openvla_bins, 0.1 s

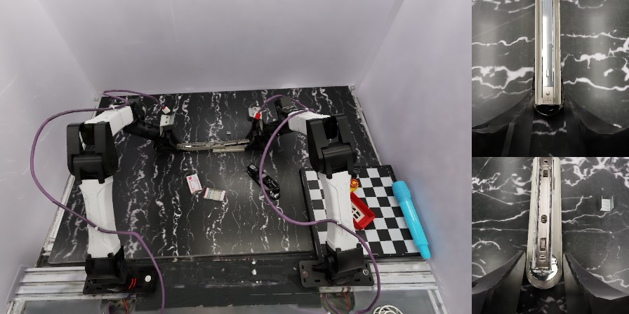R 40 -50 1003, -92 25 31, -4 -83 56, 36. L -218 -40 997, 85 27 45, 4 82 -57, 30. Camera 835, -2 -55 -84

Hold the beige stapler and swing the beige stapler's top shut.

128 128 128 128 128 128 0 131 124 122 128 130 127 68
